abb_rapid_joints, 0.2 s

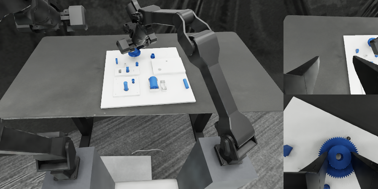R joints 27 140 122 -42 0 0, 528 17 60, 44 22 -87, 45 -89 0, 30. L joints -1 71 73 -43 0 0, 357 245 276, 75 -1 -66, -1 -100 1, 49. Camera -171 32 533, 65 -4 -76, -8 -100 -1
T_ROB_R: MoveAbsJ [26.7,139.7,121.8,-42.5,-0.1,0.1], vmax, fine, tool0;
T_ROB_R: g_MoveTo 29.9;
T_ROB_L: MoveAbsJ [-0.5,71.1,72.8,-43.1,0.4,-0.1], vmax, fine, tool0;
T_ROB_L: g_MoveTo 49.0;

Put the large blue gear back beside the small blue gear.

T_ROB_R: MoveAbsJ [15.8,134.3,112.7,-39.4,1.4,0.5], vmax, fine, tool0;
T_ROB_R: g_MoveTo 23.6;
T_ROB_L: g_MoveTo 49.8;
